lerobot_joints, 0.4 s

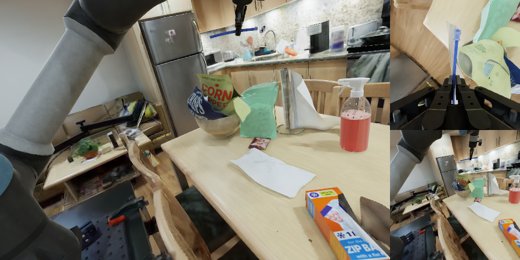R joints -176 -39 27 -87 -58 55, 824 323 478, 10 53 -84, -72 -55 -43, 3. Camera 229 -387 457, 35 86 -38, 86 -46 -24
{"j1.pos": -175.9, "j2.pos": -39.5, "j3.pos": 27.1, "j4.pos": -87.4, "j5.pos": -58.4, "j6.pos": 54.8, "grip.pos": 4}

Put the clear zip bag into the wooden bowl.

{"j1.pos": -165.2, "j2.pos": -31.2, "j3.pos": 40.1, "j4.pos": -112.2, "j5.pos": -63.9, "j6.pos": 43.8, "grip.pos": 0}
